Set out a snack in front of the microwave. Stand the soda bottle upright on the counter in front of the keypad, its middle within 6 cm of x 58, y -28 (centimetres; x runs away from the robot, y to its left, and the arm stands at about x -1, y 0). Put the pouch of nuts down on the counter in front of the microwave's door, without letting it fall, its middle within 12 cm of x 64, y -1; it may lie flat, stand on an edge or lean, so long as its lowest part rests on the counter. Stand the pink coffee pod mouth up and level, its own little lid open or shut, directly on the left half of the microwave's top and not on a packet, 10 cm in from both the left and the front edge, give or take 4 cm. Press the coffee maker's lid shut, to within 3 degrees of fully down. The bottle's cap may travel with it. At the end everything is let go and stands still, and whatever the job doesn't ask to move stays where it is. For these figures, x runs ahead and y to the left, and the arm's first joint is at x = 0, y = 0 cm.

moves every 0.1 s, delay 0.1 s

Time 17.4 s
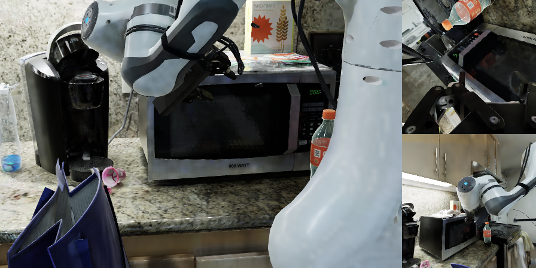C518 R511561527569543558435573522066e536492400

R457490499495495481500
R455490498495495480500
R456490498495495481500
R454490500495494480500
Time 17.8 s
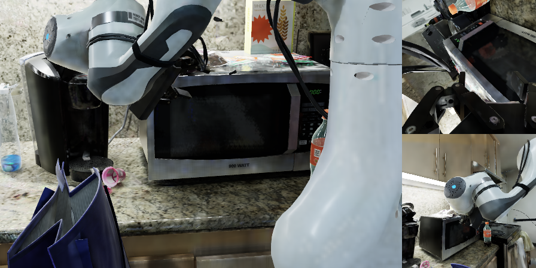C518 R497558524571533562447583517066e530494405

R453490501495494480500
R457490502495495481500
R458493511495495480500
R460495518495495480500
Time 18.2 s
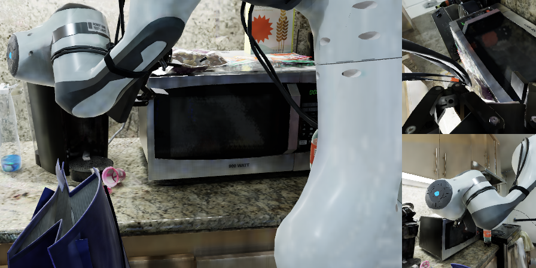C518 R484556523571522566461592511066e524498410

R464497522496496481500
R470500524496497483500
R476500522497498485500
R481499520497499488500
